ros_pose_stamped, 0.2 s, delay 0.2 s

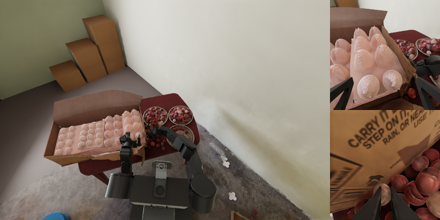R 492 166 41, -6 71 -70, 87 -31 -39, 14. L 364 247 284, 93 2 -36, 3 -100 1, 99. Camera -110 -20 1204, 63 4 -78, 7 -100 1
right_pose: {position: {x: 0.4915, y: 0.1656, z: 0.0407}, orientation: {x: -0.791, y: -0.472, z: -0.171, w: 0.349}}
right_gripper: {position: 0.0143}
left_pose: {position: {x: 0.3643, y: 0.2473, z: 0.2837}, orientation: {x: -0.825, y: -0.012, z: -0.565, w: 0.004}}
left_gripper: {position: 0.0991}

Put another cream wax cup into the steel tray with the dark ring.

right_pose: {position: {x: 0.4984, y: 0.1580, z: 0.0679}, orientation: {x: -0.794, y: -0.468, z: -0.170, w: 0.348}}
right_gripper: {position: 0.0098}
